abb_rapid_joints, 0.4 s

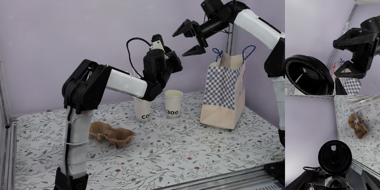R joints 24 110 134 -67 -48 57, 356 -100 397, 15 87 -46, -11 -45 -89, 83. L joints -61 103 75 43 -23 -19, 317 -49 373, 77 -60 23, -63 -66 40, 10. Camera -772 430 721, 87 -29 -40, -32 -95 0
T_ROB_R: MoveAbsJ [24.0,110.1,133.8,-67.0,-47.6,57.4], vmax, fine, tool0;
T_ROB_R: g_MoveTo 82.6;
T_ROB_L: MoveAbsJ [-61.2,103.2,74.6,42.6,-23.4,-19.1], vmax, fine, tool0;
T_ROB_L: g_MoveTo 10.0;

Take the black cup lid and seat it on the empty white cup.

T_ROB_R: MoveAbsJ [26.2,109.6,126.5,-57.8,-49.2,55.1], vmax, fine, tool0;
T_ROB_R: g_MoveTo 81.9;
T_ROB_L: MoveAbsJ [-61.2,103.2,74.6,42.4,-23.4,-19.1], vmax, fine, tool0;
T_ROB_L: g_MoveTo 5.7;
